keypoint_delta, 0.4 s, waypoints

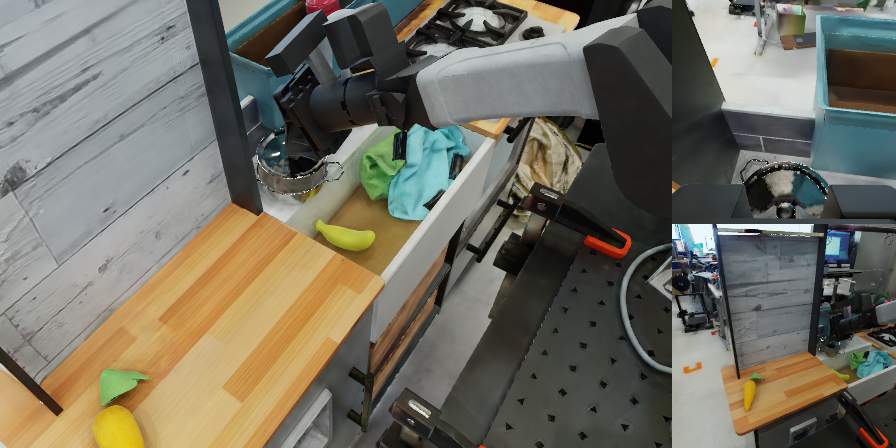R -54 536 562, -73 55 41, 48 -3 88, 15. Camera 603, 0 78 62, 100 0 0

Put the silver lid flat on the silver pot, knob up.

R499516498506503505491505480
